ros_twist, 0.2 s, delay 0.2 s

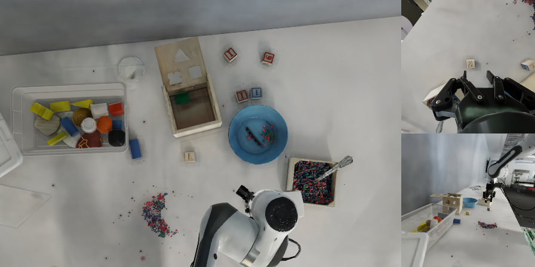R 386 -276 87, -2 3 -100, 66 75 1, 62. Camera 513 -136 1301, 7 0 -100, -9 -100 0

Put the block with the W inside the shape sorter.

twist: {linear: {x: -0.014, y: -0.004, z: -0.011}, angular: {x: 0.02, y: 0.02, z: 0.04}}
gripper: {position: 0.061}
